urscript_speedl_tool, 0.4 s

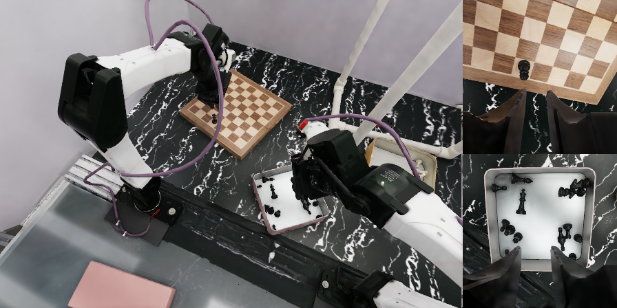R 176 561 237, -18 81 56, 96 3 28, 32. L -41 594 512, 26 91 32, 90 -11 -41, 22. Camera 712, 1 87 49, 100 -1 0

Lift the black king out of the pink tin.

speedl(in_tool([-0.028, -0.069, 0.094, -0.12, -0.05, 0.10]), a=5) # right
rq_move(167) # right
speedl(in_tool([0.001, 0.051, -0.009, -0.34, -0.07, -0.02]), a=5) # left
rq_move(178) # left
